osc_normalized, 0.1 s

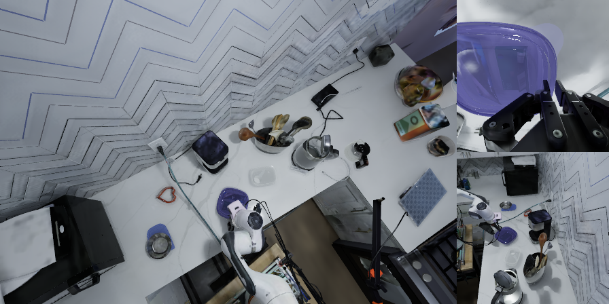R 444 -137 65, 22 20 -95, -61 79 2, 15. Camera 426 -112 1348, 24 -18 -95, -60 -80 0

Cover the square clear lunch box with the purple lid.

[0.000, 0.000, 0.000, 0.000, 0.000, 0.000, 1.00]
